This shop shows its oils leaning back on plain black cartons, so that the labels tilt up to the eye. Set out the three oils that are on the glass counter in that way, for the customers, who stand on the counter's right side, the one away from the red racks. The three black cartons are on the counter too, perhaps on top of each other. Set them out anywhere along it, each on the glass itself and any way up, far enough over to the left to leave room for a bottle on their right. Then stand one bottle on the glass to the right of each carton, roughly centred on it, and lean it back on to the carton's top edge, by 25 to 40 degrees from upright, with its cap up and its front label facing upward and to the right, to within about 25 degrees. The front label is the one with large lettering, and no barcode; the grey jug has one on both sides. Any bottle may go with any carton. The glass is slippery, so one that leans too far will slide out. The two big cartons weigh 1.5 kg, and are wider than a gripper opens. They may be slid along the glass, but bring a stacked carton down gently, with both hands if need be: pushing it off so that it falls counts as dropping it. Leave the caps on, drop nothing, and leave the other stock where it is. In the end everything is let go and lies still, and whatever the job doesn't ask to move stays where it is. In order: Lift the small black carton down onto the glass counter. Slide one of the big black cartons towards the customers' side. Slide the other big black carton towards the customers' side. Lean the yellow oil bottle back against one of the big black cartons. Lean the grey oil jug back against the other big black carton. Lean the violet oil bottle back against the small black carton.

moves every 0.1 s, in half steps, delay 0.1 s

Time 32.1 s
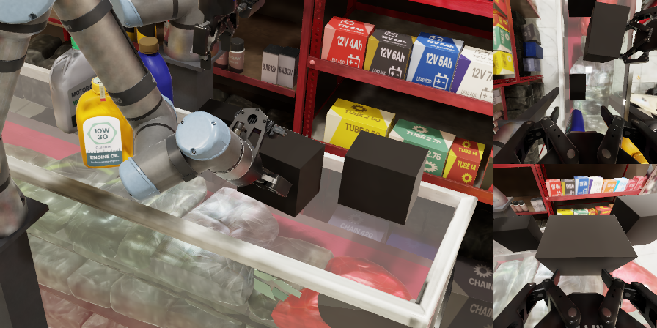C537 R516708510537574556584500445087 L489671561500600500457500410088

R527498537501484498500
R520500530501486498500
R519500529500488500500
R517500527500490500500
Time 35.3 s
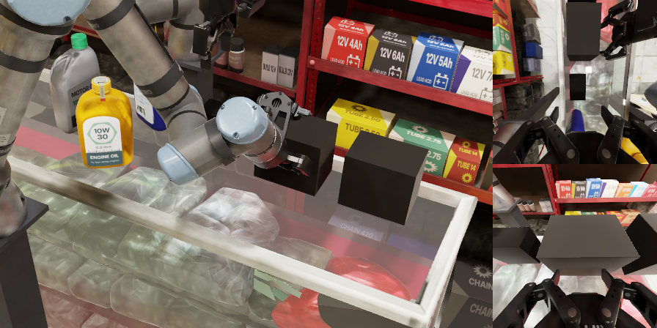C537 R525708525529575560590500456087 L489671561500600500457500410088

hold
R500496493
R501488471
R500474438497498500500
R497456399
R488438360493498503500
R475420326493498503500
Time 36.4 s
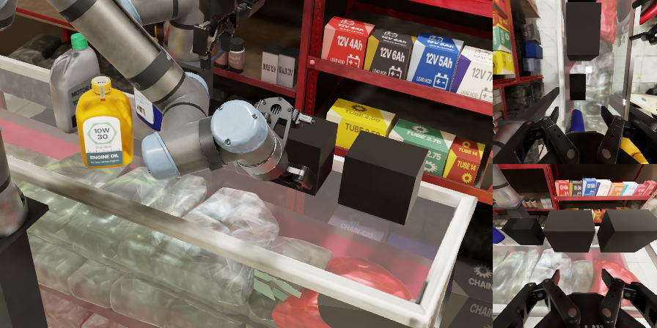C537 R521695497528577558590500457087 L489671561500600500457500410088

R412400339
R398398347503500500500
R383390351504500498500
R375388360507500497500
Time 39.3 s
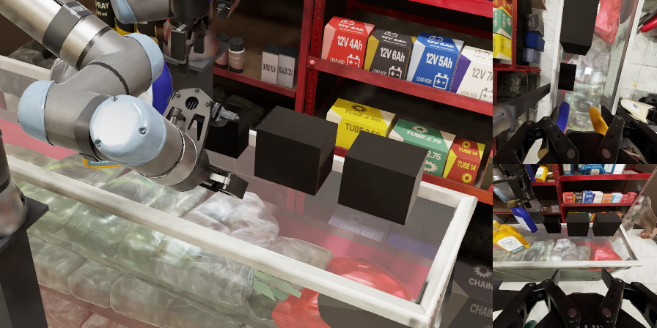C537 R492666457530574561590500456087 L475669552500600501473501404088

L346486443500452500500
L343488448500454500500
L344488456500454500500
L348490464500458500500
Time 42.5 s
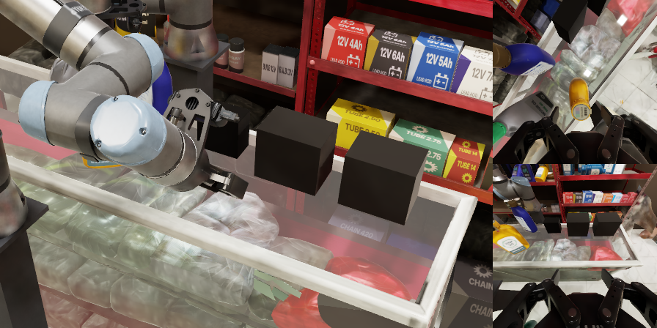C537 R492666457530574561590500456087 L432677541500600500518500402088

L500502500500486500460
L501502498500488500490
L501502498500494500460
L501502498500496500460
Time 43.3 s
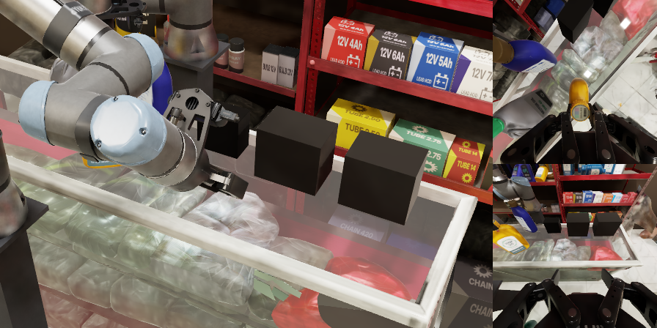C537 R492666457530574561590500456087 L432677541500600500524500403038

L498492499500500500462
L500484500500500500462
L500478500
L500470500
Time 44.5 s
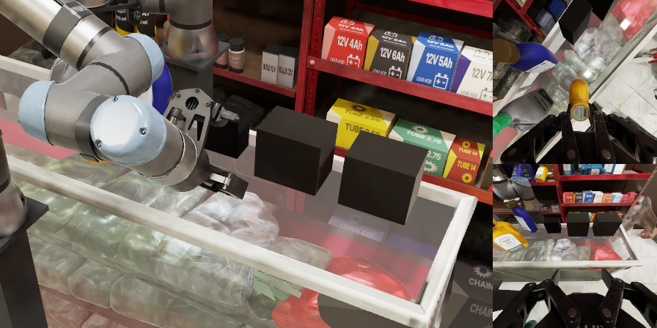C537 R492666457530574561590500456087 L432673541500600501525500403038

hold
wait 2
L510504500500504503490
L534506497499510509490
L566506494495518516490
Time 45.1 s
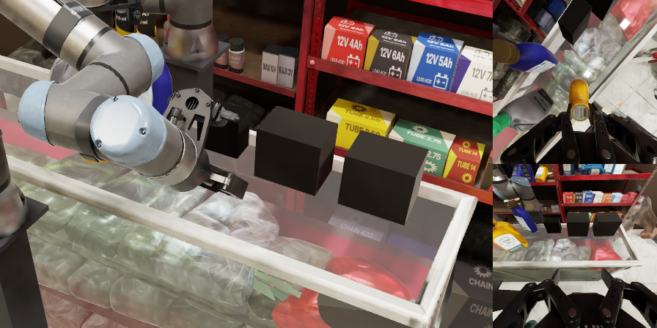C537 R492666457530574561590500456087 L433674541500600500524500403038

L593506491489526522490
L605506492488528523490
L594504494488526521490
L568502495489518515490
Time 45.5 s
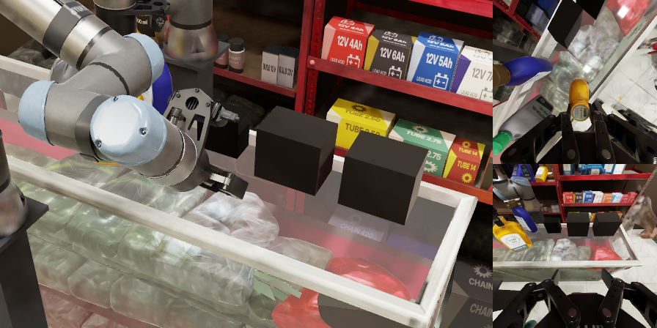C537 R492666457530574561590500456087 L442674540492600498515499401038

L541502498493512510490
L521500498496506505490
L510500500
L506500499
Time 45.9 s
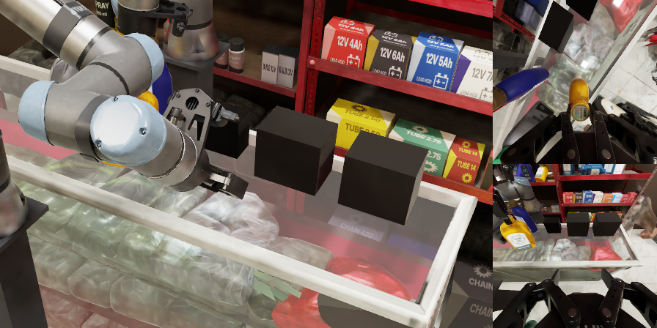C537 R492666457530574561590500456087 L448675540487599495509496400038

hold
hold
L505498494
L520498480496504502490
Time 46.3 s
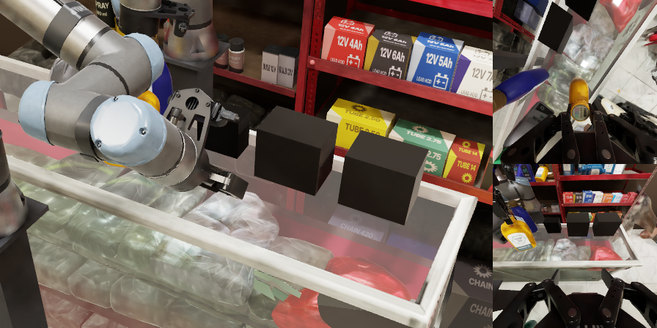C537 R492666457530574561590500456087 L449675540487599495508496400038

L541496458494508505490
L572496428490512507490
L606496402486518509490
L641496380482522511490
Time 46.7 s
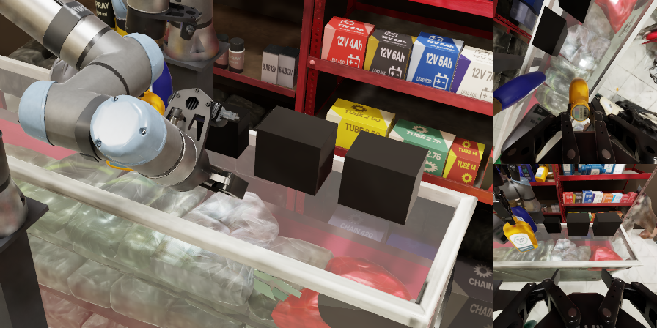C537 R492666457530574561590500456087 L453674536485599493506494400038

L678498364476526512490
L713498356469530512490
L675500388474524508490
L700502391471524506490
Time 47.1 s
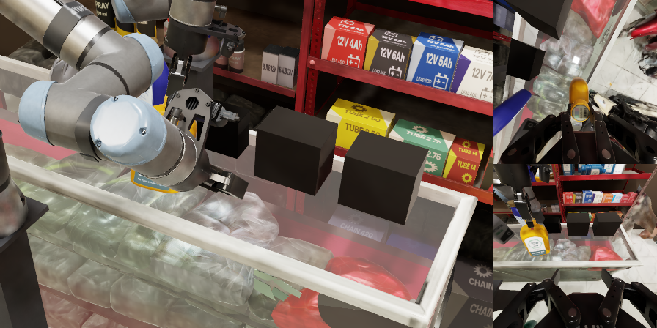C537 R492666457530574561590500456087 L473674520479597486496485401038

L726506397468526504490
L684504421473520503490
L718508424468524499490
L744510433465524497490
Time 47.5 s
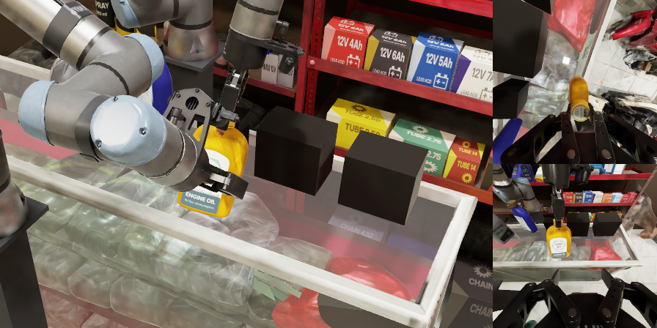C537 R492666457530574561590500456087 L497674508475594477486473405038

L698508449472520497490
L725512456469520495490
L738514468466520493490
L756516478464522489490
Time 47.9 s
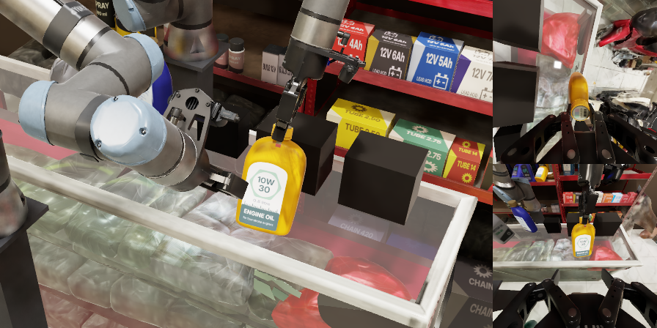C537 R492666457530574561590500456087 L523675501473591467478461411038

L704514488470516490490
L697514497471516489490
L677514505475514490490
L660512508478512489490
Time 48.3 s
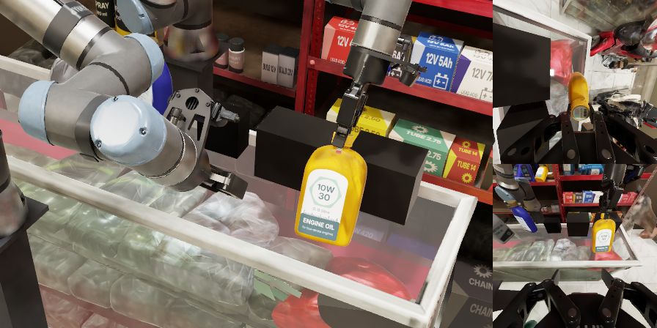C537 R492666457530574561590500456087 L550677499474587457469451419038

L627510508483510490490
L587508506487506493490
L551506505494504495490
L526504502
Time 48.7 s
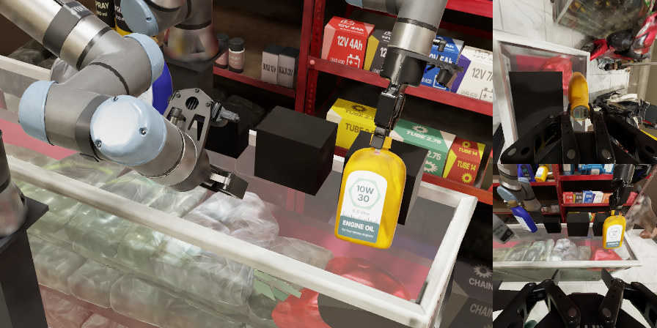C537 R492666457530574561590500456087 L566678501475584452464446424038

L513502499
L505502496
hold
hold
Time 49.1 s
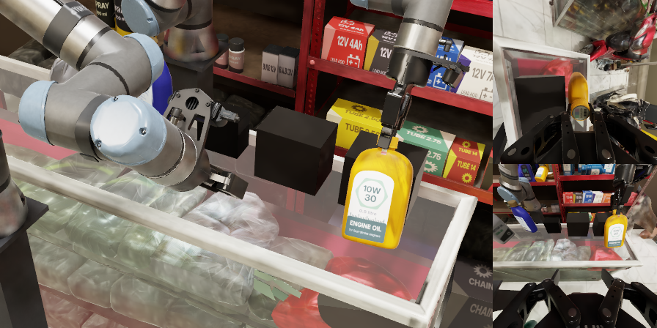C537 R492666457530574561590500456087 L569679501475584451463445425038

hold
hold
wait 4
L498500503
L494502505
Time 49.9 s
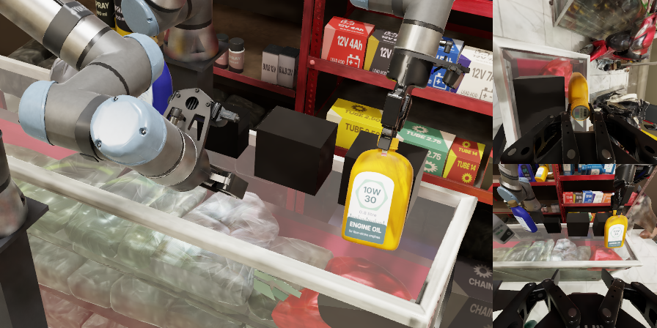C537 R492666457530574561590500456087 L569679500475584451463445425038

L493502507
L490502507
L491500506
L491500506
L494500505
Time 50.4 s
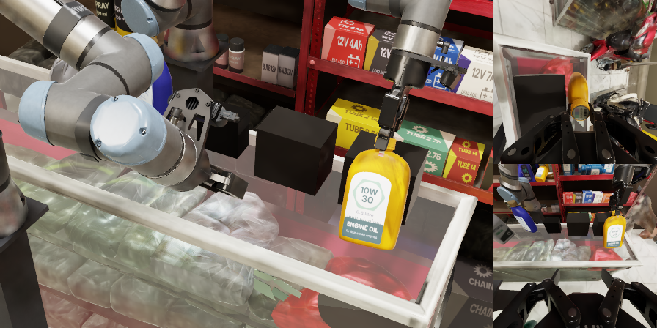C537 R492666457530574561590500456087 L568680501475584451463445425038

L494500505
L494500505
L494500505
L495500504500498500490
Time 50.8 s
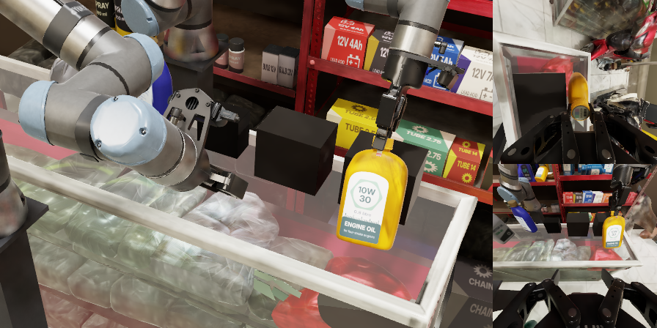C537 R492666457530574561590500456087 L567680502475584451463445425038

L495500504
L493500503
L492500504
L492500504
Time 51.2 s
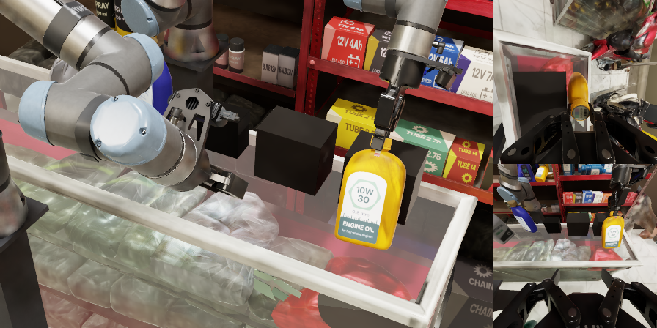C537 R492666457530574561590500456087 L566680502475584451464445424038

L494500505
L495500504
L496498502
hold
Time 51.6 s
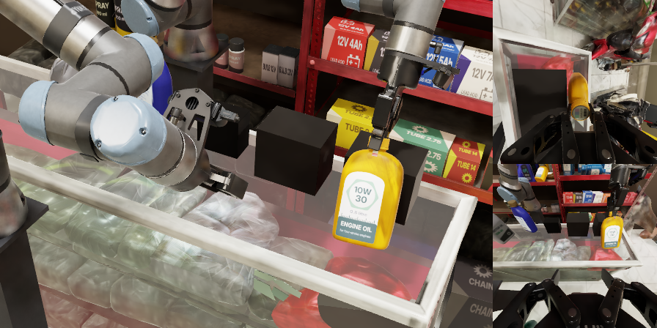C537 R492666457530574561590500456087 L565681503475584451464445424038

hold
hold
L502496501498500499540
L502498501498500499540
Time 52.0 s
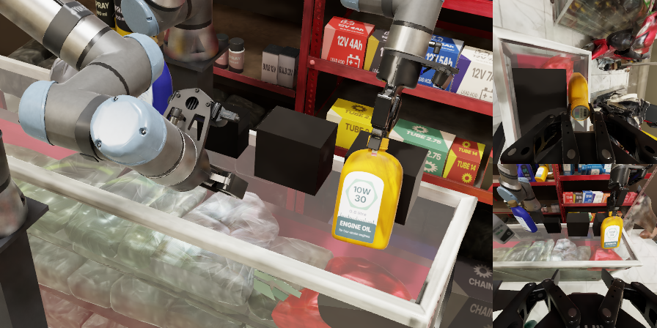C537 R492666457530574561590500456087 L565681503475584451464445424038

L502498501498500499540
L502498501500500500540
L502496504500500500540
L503498507502500501530
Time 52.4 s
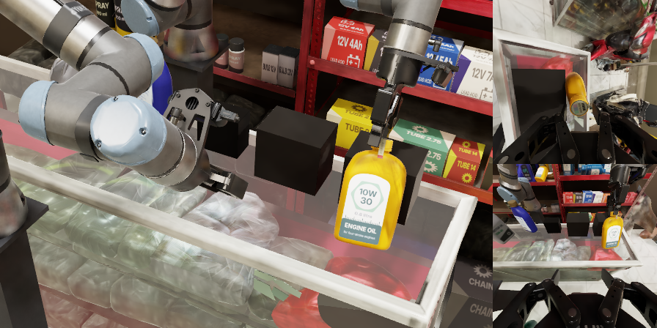C537 R492666457530574561590500456087 L565680502476584451463445425065

L503490510502500501515
L506482512502500501510
L506474512500500500508
L506470509
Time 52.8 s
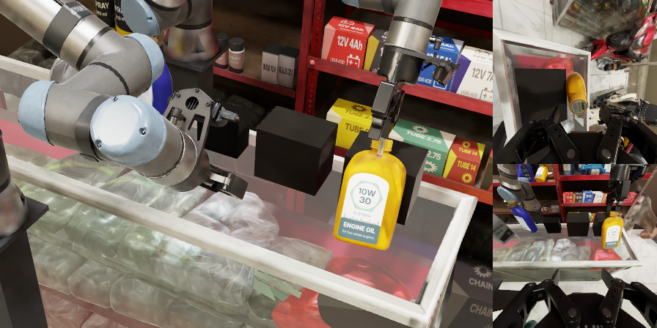C537 R492666457530574561590500456087 L565679503476584451463445425086

L504466508
L502464504
L502462504
L502462501
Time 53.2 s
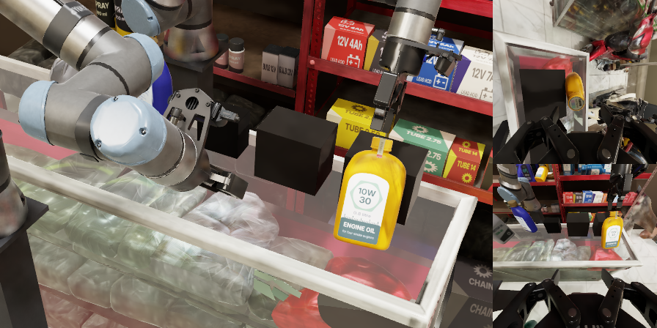C537 R492666457530574561590500456087 L566675504476584451463445425087

L502462501
L500462500
L500462500
L500460500
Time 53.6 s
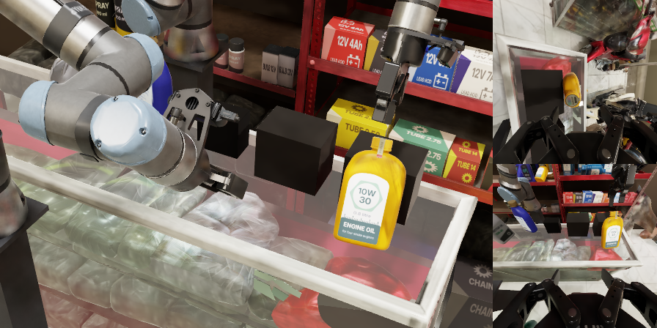C537 R492666457530574561590500456087 L566670505476584451463445425087

L500470500
L500480500
L500490500
L500496500
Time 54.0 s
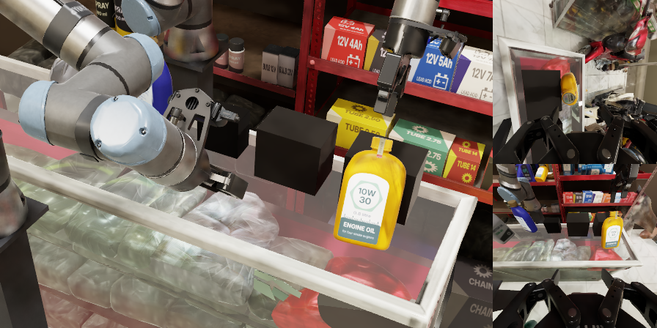C537 R492666457530574561590500456087 L566666505476584451463445425087

hold
hold
hold
hold
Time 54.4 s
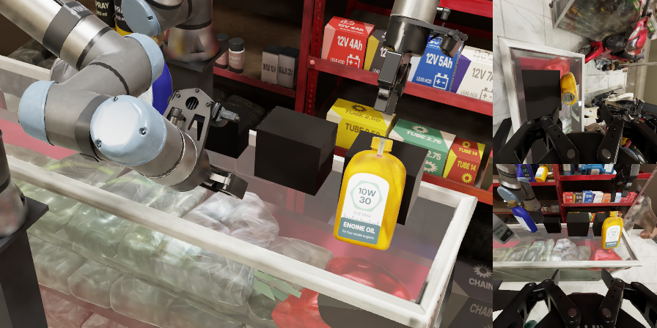C537 R492666457530574561590500456087 L566665505476584451463445425087

hold
L485502497501504498500
L438498490502516494500
L368492481505534486500
L282484477506558477500
L197478485508582469500
L243482494506570475500
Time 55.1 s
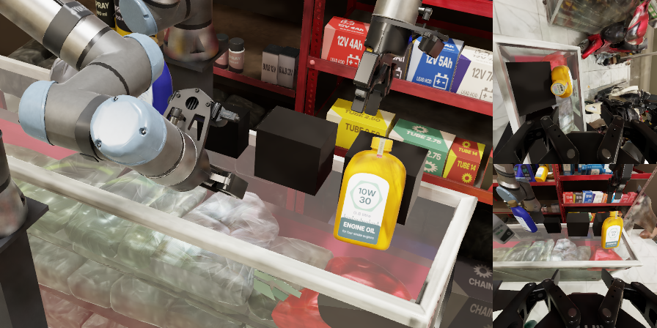C537 R492666457530574561590500456087 L548664502474586457448450431087

L190482515505588469500
L270486521504566478500
L210486549504586471500
L278490544504568478500
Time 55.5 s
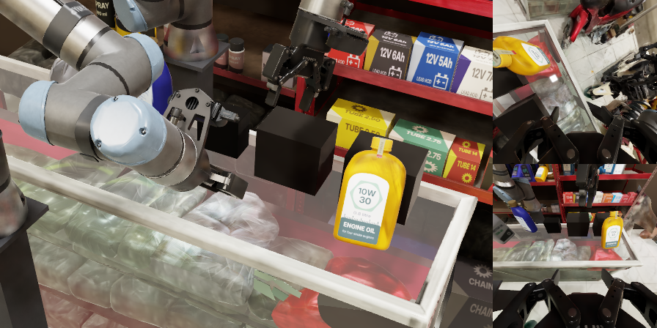C537 R492666457530574561590500456087 L518662502472590466425457449087

L214490581504592471500
L280492568502572477500
L225492614502596470500
L290494595502574477500
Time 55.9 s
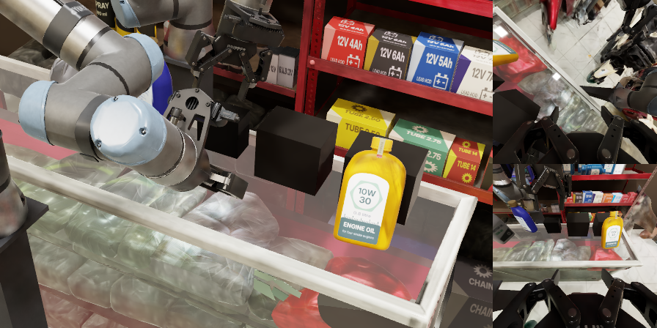C537 R492666457530574561590500456087 L488661509472593477409467476087

L245496644502598470500
L308498615502576477500
L274502665501600471500
L333502631501578478500
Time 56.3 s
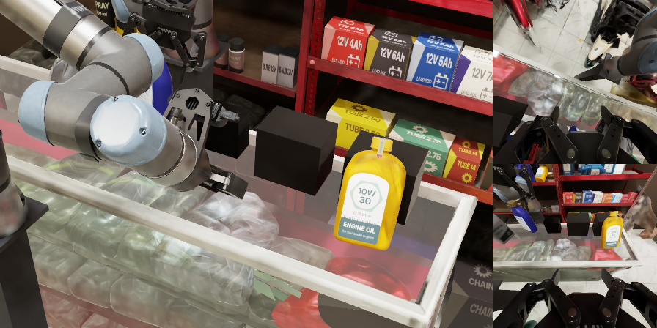C537 R492666457530574561590500456087 L460660523477596487403478510087

L309506678500598473500
L306508713500612470500
L346508678499592474500
L354512701499600474500
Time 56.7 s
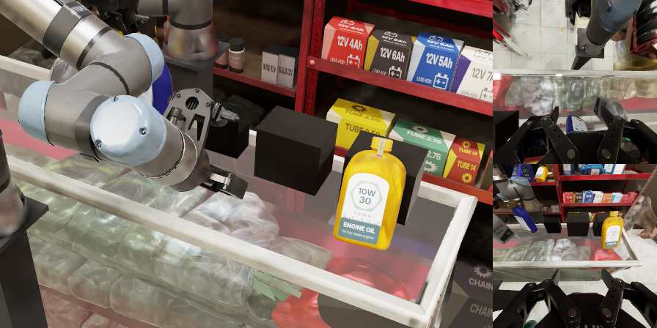C537 R492666457530574561590500456087 L436660543484599495413489548087

L377514703499600474500
L394516704500600476500
L415516685499590477500
L443514644500570483500
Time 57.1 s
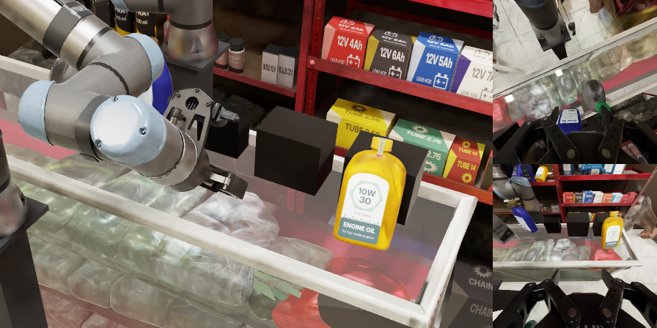C537 R492666457530574561590500456087 L420661567494600499439497579087

L465510596501546488500
L482508556500528493500
L490504530500514497500
L497504515501506498500
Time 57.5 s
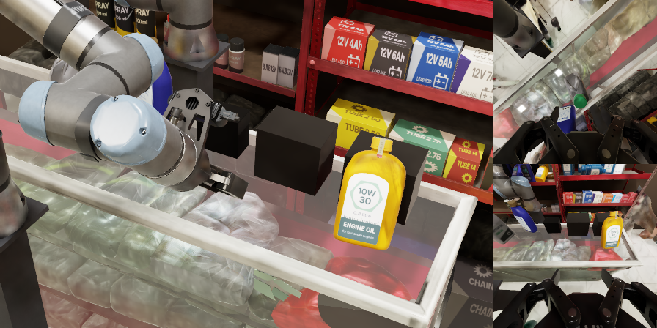C537 R492666457530574561590500456087 L414663580500600500458500591087

L497502508
L499502504
hold
hold
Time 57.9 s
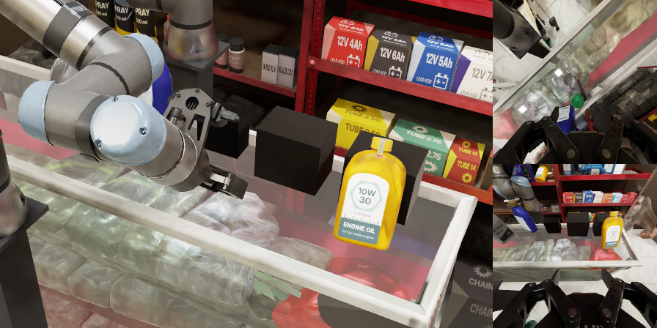C537 R492666457530574561590500456087 L414663582500600500460500592088

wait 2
L501522496500502500500
L502564494500506500500
L503584492499508502500
L502574494499508502500
L501552496
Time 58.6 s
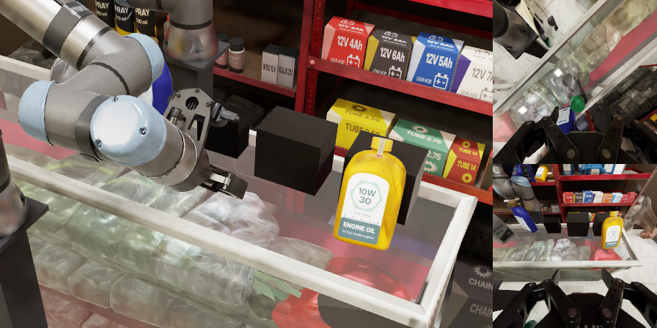C537 R492666457530574561590500456087 L414668581500600500462500592088

L500530497
L500516497
L501508498
L501504498
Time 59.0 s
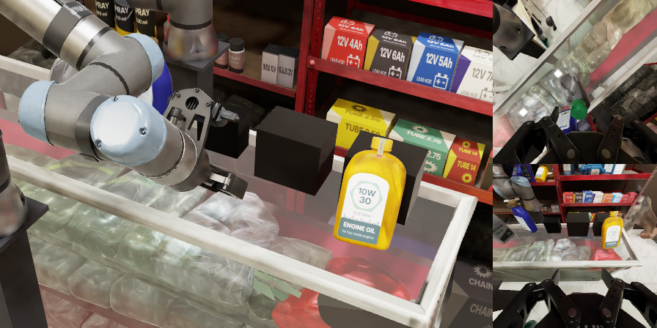C537 R492666457530574561590500456087 L414673581500600500464500593088

hold
hold
hold
hold
L500500500498500499460
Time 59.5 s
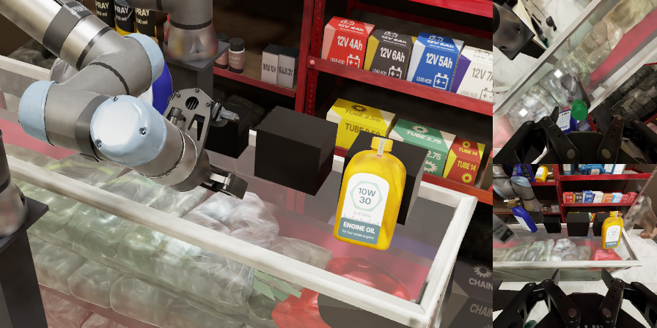C537 R492666457530574561590500456087 L414674581500600500464500593088

L500502500498500499460
L500502500500500500460
hold
L499502502501500498460
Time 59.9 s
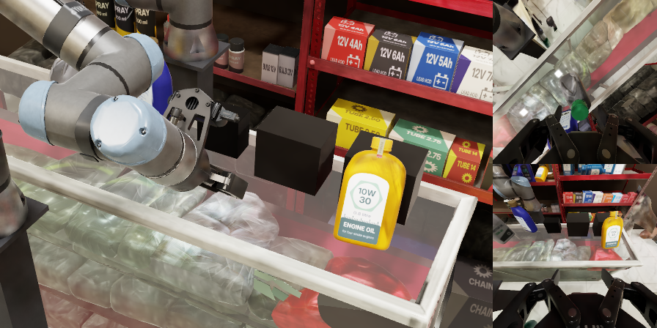C537 R492666457530574561590500456087 L414674581500600500464500593069

L499502502501500498460
L500500500501500498460
L500500500500500500460
L498498499500500500460
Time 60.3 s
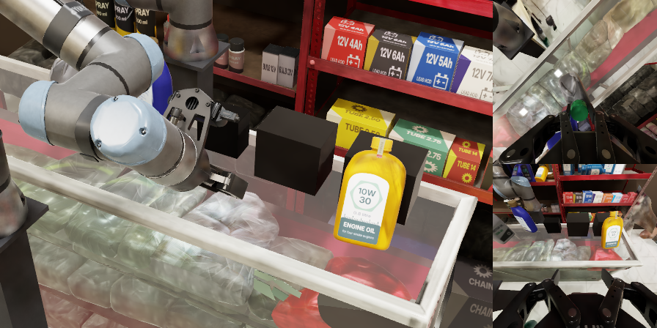C537 R492666457530574561590500456087 L414674581500600500464500593038

L500498500500500500466
L500490500500500500466
L500484500500500500466
L500476497
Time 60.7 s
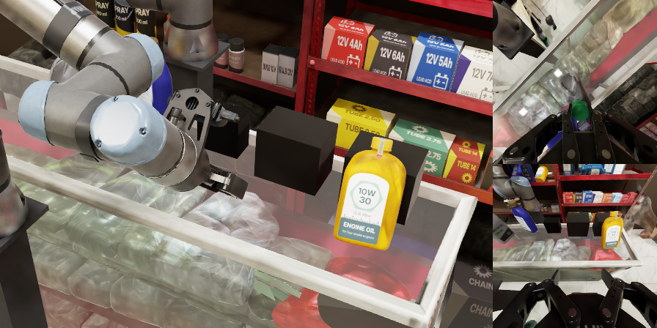C537 R492666457530574561590500456087 L414674581500600500464500593034

L500472497
L500476497
L498482499
L500488500
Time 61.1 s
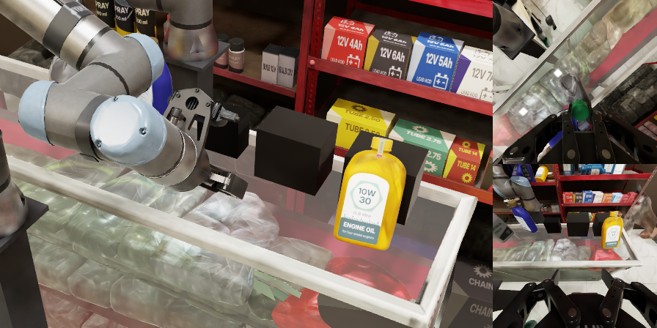C537 R492666457530574561590500456087 L414672581500600501464499593034

L500492500
L500494500
L501496498
hold
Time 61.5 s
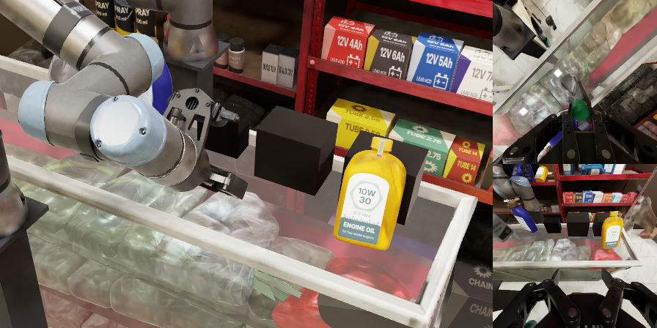C537 R492666457530574561590500456087 L414671581500600501464500593034

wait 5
L502500497500502500490
L512500487500506500490
L526498472500514500490
L545496451500522500490
